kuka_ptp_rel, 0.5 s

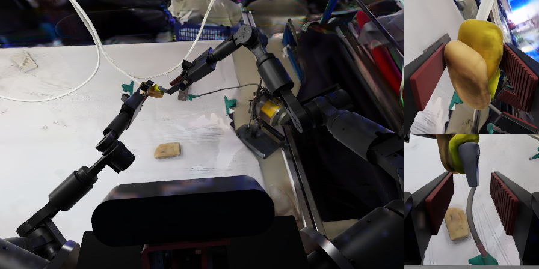R joints -25 79 93 -45 57 80 -56, 675 57 367, 17 70 -69, 97 -24 -1, 37. L joints 58 98 -67 -94 32 56 -114, 677 155 364, 93 -24 -27, 14 -46 88, 55. Camera -126 -12 1054, 63 -4 -78, -7 -100 -1

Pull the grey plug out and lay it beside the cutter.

R: PTP_REL {A1 0.08, A2 0.89, A3 -0.09, A4 2.19, A5 -0.26, A6 -1.76, A7 -1.45}
R: GRIP(38.9)
L: PTP_REL {A1 -0.07, A2 -0.03, A3 -0.03, A4 0.09, A5 -0.10, A6 0.08, A7 -0.15}
L: GRIP(14.6)
